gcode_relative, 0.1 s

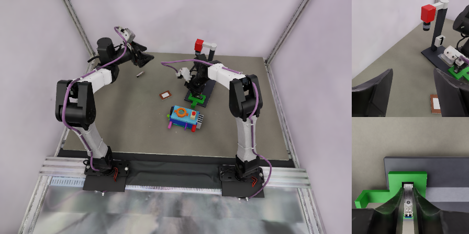R 424 -91 40, 16 39 -91, 93 -36 1, 12. L 487 149 265, 58 -82 0, -82 -58 1, 65. Camera -192 -1 869, 49 1 -87, 4 -100 2

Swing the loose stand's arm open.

T1 G91 G1 X0.0 Y0.0 Z0.0 A0.0 B0.0 C0.0 S22.9
T2 G91 G1 X0.0 Y0.0 Z0.0 A0.0 B0.0 C0.0 S64.2
